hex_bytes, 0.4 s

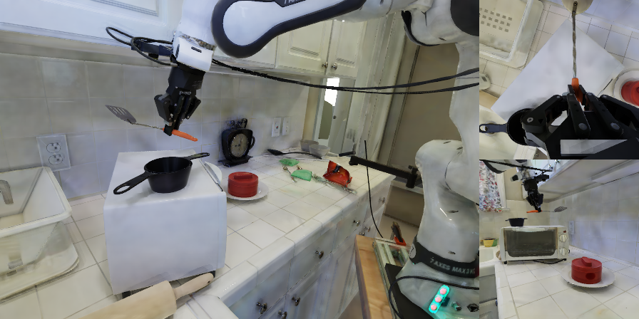R -162 119 595, -32 94 15, 48 2 88, 14. Camera 417, 2 30 95, 100 -6 0

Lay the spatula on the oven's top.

70B8039C580476180BFFA
